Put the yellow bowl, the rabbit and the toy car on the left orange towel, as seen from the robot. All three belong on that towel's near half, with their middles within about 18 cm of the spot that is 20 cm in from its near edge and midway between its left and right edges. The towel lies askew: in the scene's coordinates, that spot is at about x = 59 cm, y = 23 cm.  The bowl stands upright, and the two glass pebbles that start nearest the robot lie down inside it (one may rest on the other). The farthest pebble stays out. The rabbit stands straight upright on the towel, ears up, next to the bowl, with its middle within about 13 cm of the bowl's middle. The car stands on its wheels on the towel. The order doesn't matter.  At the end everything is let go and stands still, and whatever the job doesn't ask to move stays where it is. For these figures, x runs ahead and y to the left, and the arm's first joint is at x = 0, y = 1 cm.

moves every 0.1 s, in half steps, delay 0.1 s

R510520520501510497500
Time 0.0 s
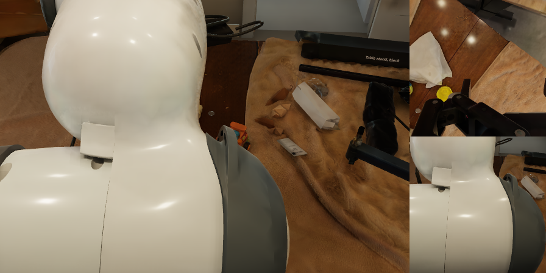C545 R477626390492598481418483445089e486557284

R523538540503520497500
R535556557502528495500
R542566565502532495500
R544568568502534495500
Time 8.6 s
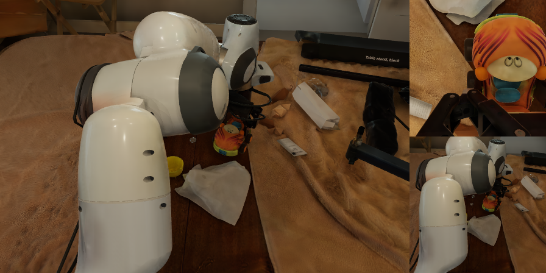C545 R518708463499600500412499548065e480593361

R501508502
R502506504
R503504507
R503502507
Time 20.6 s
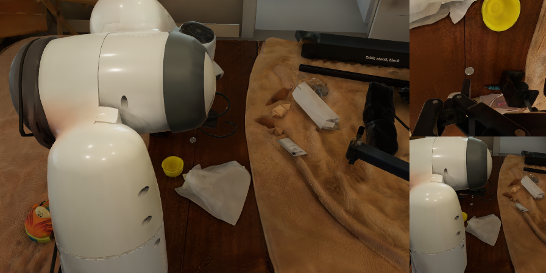C545 R481693454483595526402482500089e475570339

R545522598508484503500
R536522582505488502500
R529530590505486502500
R519534598506484504500
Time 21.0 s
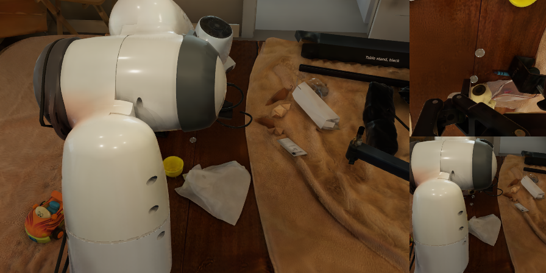C545 R487693463480594528402481493089e478575345

R516536612508482503500
R513534594506486504500
R510540598508488503500
R504544602508486503500
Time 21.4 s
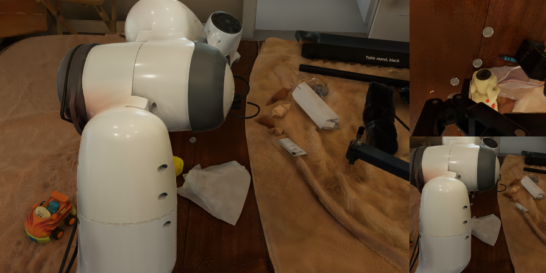C545 R489695474477593530403480485089e481582352

R500544608508486503500
R499542596505488502500
R498546588503492503500
R497546575503494501500
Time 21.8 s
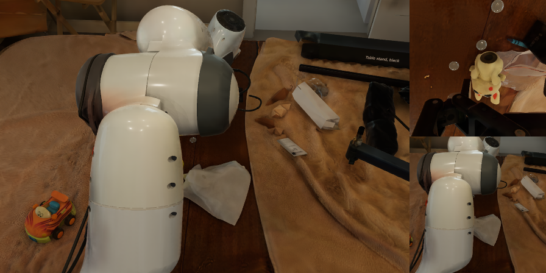C545 R489697485474591532404480479089e483590359

R495544567
R495542561
R496538552
R497536545
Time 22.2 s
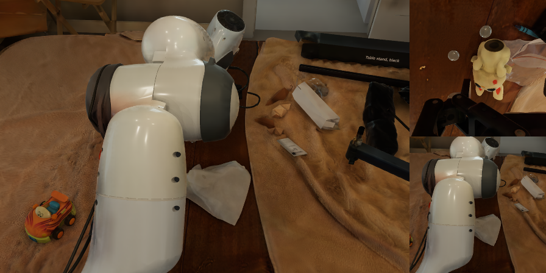C545 R488701492472590533405479477089e484597364

R499534539
R498532536
R499532533
R499532533
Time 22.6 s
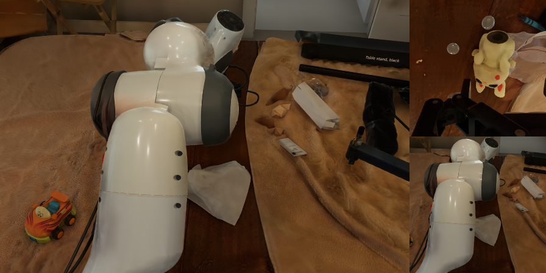C545 R487702496472590533405479476089e484602366

R500530526
R502530521495504498500
R504528514495504498500
R505526511495504498500
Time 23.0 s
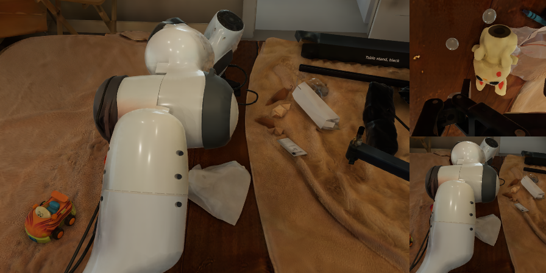C545 R487703499471590533405478475089e484605367

R504524509494504496500
R504524509494504496500
R504522509
R503516507
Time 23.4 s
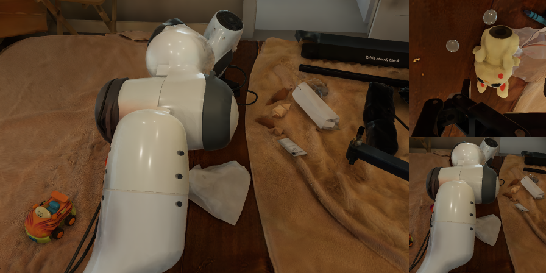C545 R487705499472590532405478477089e484607368

R502508506
hold
R500494500
R499494498
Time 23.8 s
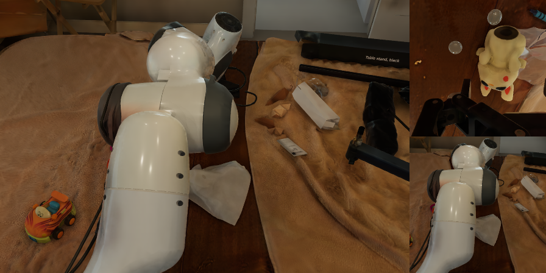C545 R487707500473591531405479478089e484609369

R498496496
R498498496
R498500494
R498500496
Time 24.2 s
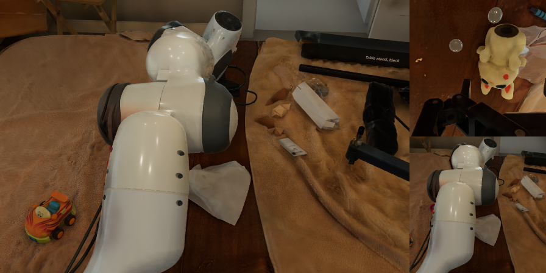C545 R487706501473591532405479478089e484610369

R500500496
R500500496
R500500496
R500500496
R500500496
R493524509505498502500
R486550523510496504500
R480568536515494505500
R479570543517492504500
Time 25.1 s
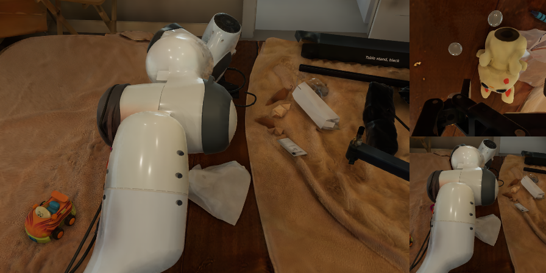C545 R487709500473591531405479477089e484611370

R484560546515494505500
R489544546515496505500
R495524541513496505500
R498520531510496504500
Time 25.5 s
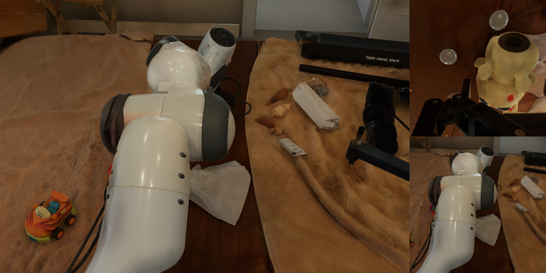C545 R484717503472590533405480476089e483617372

R502518525510496504500
R502516521508496503500
R501514519508496503460
R502514516508496503460
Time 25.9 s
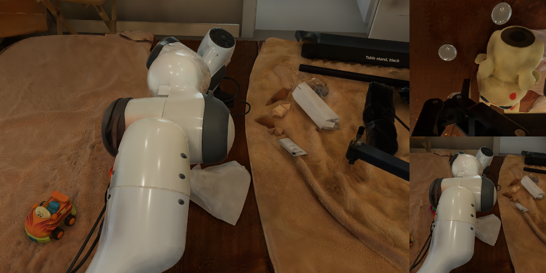C545 R483717505472590534405480475087e483620372

R503514512506498504460
R505516507505498502460
R501506508503500501460
R502498506502500499460
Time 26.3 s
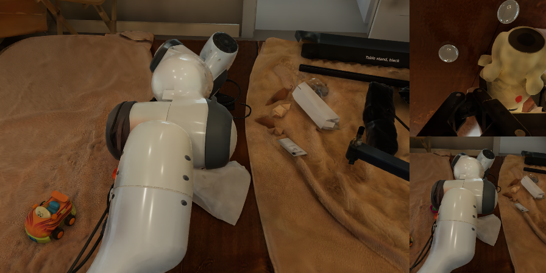C545 R483720506470588536406479473053e484622372

R502498504502500499460
R502498504502500499460
R502498504502500499460
R502498504
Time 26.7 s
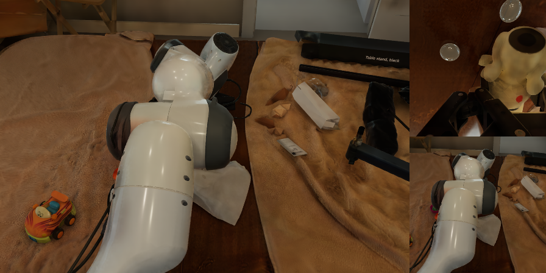C545 R484720506470588536406479473051e484623373

R501498502
hold
hold
R500468500
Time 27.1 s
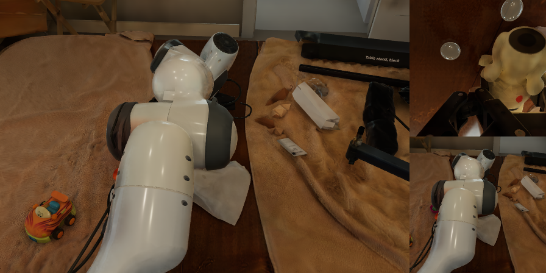C545 R484720507470588537406479473051e484623373

R500438500
R499440498
R497448493
R496462486
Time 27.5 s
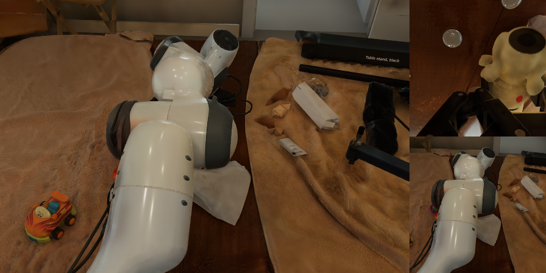C545 R484716508470587539406480473051e484622372

R495476483494500500490
R496480480492500501490
R496482480492500501490
R496482480492500501490
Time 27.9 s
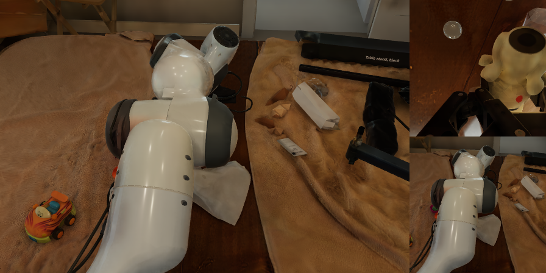C545 R484714509470587540406480472051e484621372

R497486482494502500490
R498492486494502500490
R497500488
R500504494
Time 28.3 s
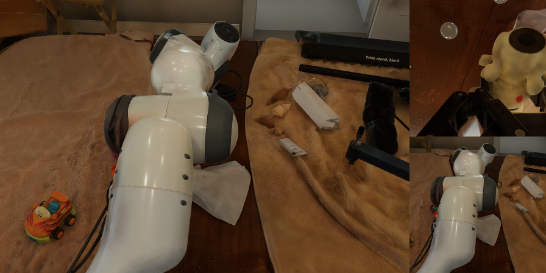C545 R484711507469588537406479473051e485618372

R499506498
R499504503
R500502504
R500500504
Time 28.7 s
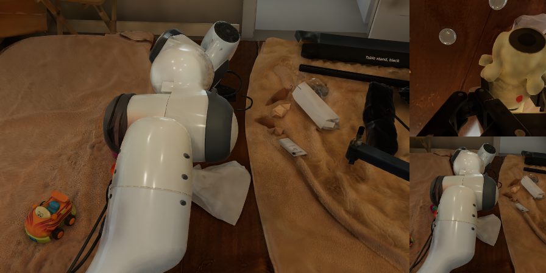C545 R484712506469588536406478474051e484617371

R500500506
R502500506
R502500506
R502500506
R500500506
R500500506
R479460511502502499490
R459420517502506499490
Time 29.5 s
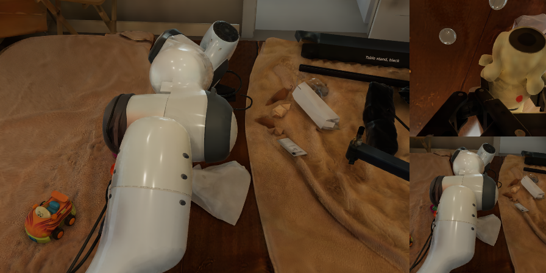C545 R484711506470588536406479473051e484617371

R430392520501514497490
R412378517499522498490
R398382510497528499490
R392394502497532497490
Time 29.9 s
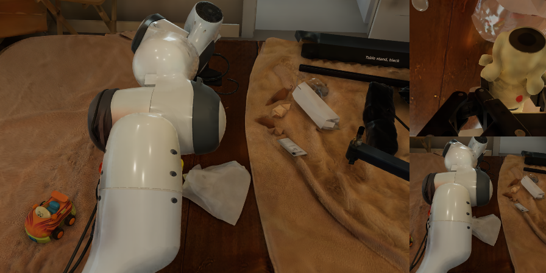C545 R474696511474588540404480480051e478612370

R391410489495534498490
R391420483497534497490
R401442470497530497490
R415460462497528497490
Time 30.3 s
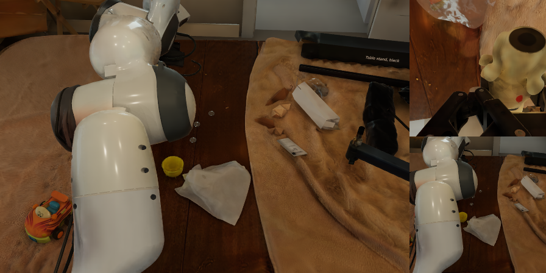C545 R455681512481588543402481496051e467605367

R424474454497526499490
R458488461497518499490
R463504448497518499490
R463516437497520499490
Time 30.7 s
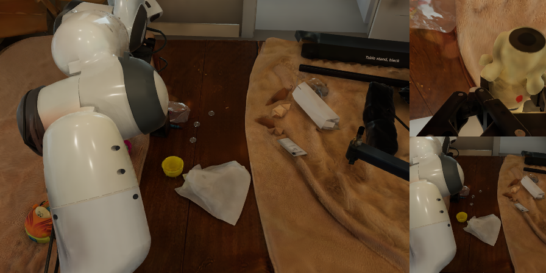C545 R442675509487589545402482508051e458600363

R453524424497522499490
R461520432497516499490
R462526425497514499490
R469532420497516499490
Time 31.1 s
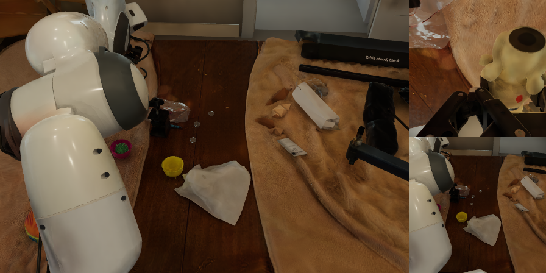C545 R435678502492589545403483517051e452595358

R469540411497520499490
R477532425497516499490
R473534420498516501490
R472536418498516501490
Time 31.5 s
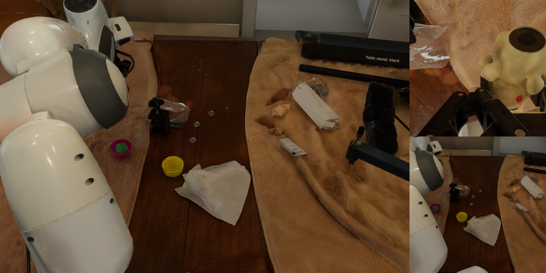C545 R429683494497589545405484525051e446592353

R469542411497518499490
R477534425497514499490
R472534423499514498490
R470534422500516500490
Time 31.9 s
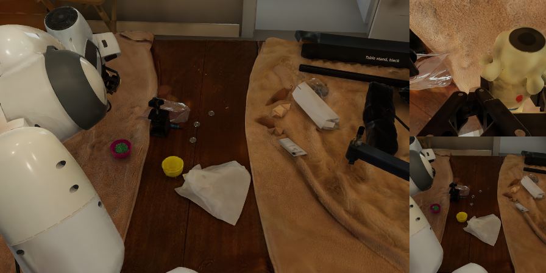C545 R423688485501589545407485534051e440589348

R464536413500520500490
R471528430498514501490
R464526428497514499490
R462524429497516499490
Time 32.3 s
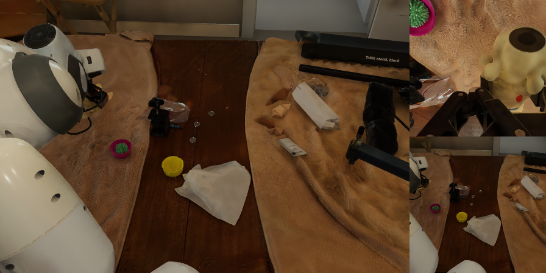C545 R417692476506589545410485541051e433588342

R455526423499520498490
R465524437497514499490
R460526436497516499490
R459526439497518497490
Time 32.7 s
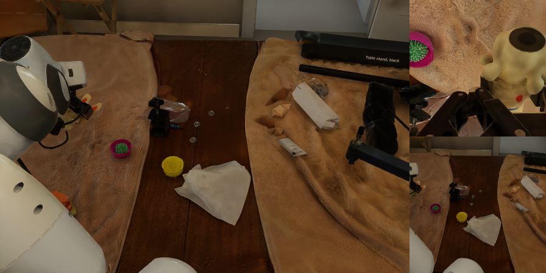C545 R409694467509589545414484549051e428588336

R453528433497520497490
R462526446498514496490
R457526444498516494490
R458526442496518495490
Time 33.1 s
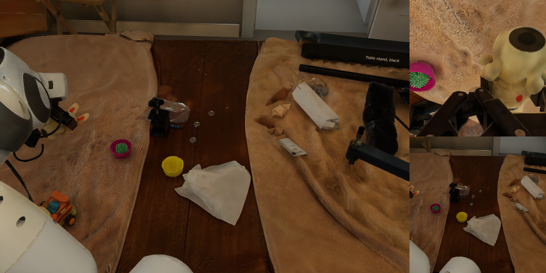C545 R401696459513589544419484556051e422589330

R452526436496520495490
R462522451496514495490
R460524450498516494490
R459526448498518494490
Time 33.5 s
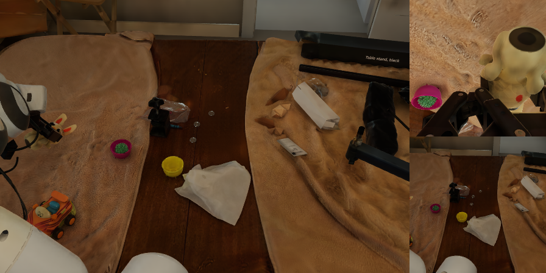C545 R393698451517589542424485563051e417590324

R451526440498520494490
R461522453498516494490
R458526452498514494490
R460532450498514494490
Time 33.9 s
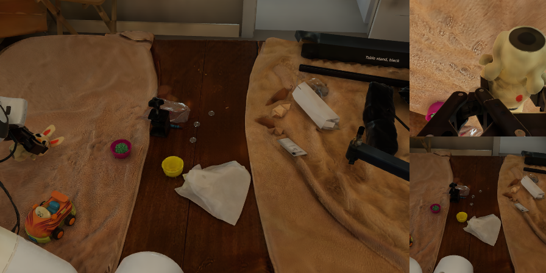C545 R385701442521589540429486569051e413592318

R454536441498516494490
R464532454498512494490
R469540461498508496490
R476546469498504496490
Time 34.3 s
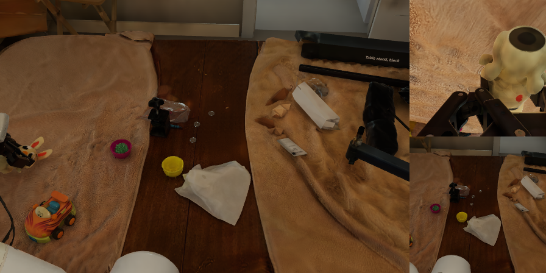C545 R378704434524589538434486574051e409595314

R482552473
R483552475
R481548475
R482544477
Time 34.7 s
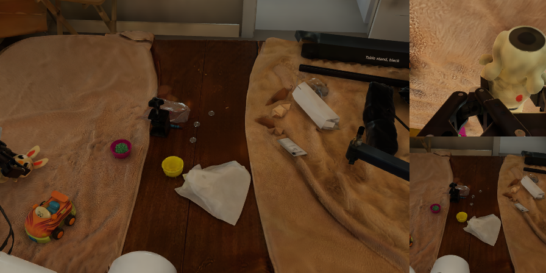C545 R376709431527588539435487575051e407598311

R485534485
R489532489
R491534493
R491538495
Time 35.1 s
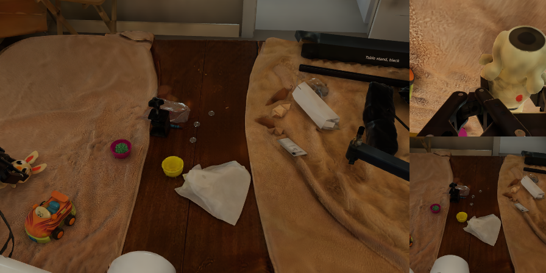C545 R375711429528588539435487575051e406599311

R491540495
R490536498
R491530499495500504490
R491526499495500504490
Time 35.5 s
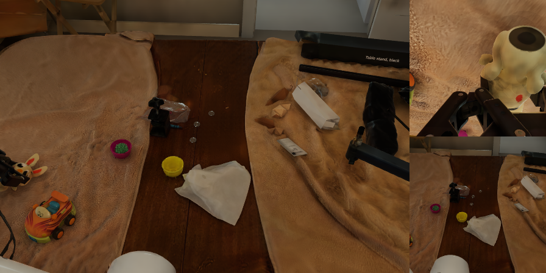C545 R375713429528588539435488575051e405601311

R491524499495500504490
R491522499495500504538
R491522499495500504538
R494520500495500504538
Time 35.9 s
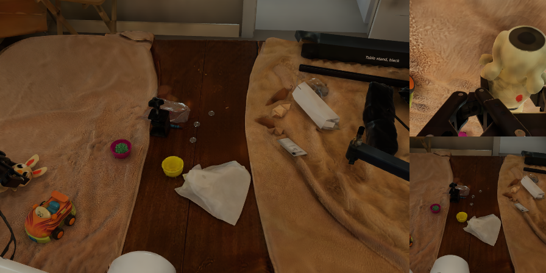C545 R375714428528588538435488575055e405601311

R496514502497498503530
R498508501498498501520
R500502500498496501510
hold
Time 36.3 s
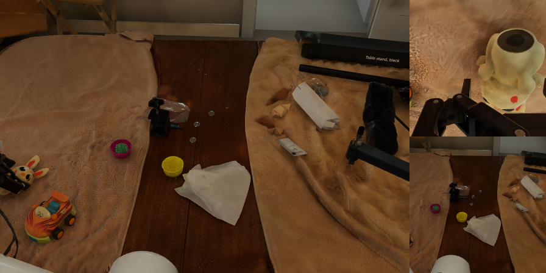C545 R374717429527589537436487576088e405602312

hold
hold
hold
hold
